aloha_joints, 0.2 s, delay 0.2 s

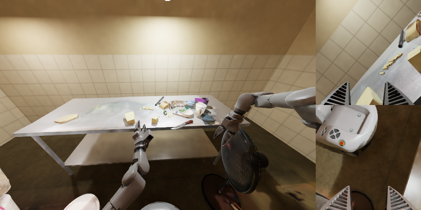R joints 48 -54 -145 -42 38 50 70, 481 -443 93, -12 27 -96, 91 40 0, 54. L joints 63 15 32 -112 37 33 26, 610 139 157, 99 11 -4, 4 -65 -76, 54. Base. Camera 47 24 659, 86 -3 -50, -3 -100 0
[1.105, 0.255, 0.557, -1.952, 0.647, 0.579, 0.450, 0.45, 0.842, -0.940, -2.529, -0.734, 0.669, 0.878, 1.222, 0.45, 0.000, 0.000, 0.000]

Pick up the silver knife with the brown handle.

[1.105, 0.255, 0.557, -1.952, 0.647, 0.579, 0.450, 0.46, 0.842, -0.940, -2.529, -0.734, 0.669, 0.879, 1.222, 0.46, 0.018, 0.006, 0.000]
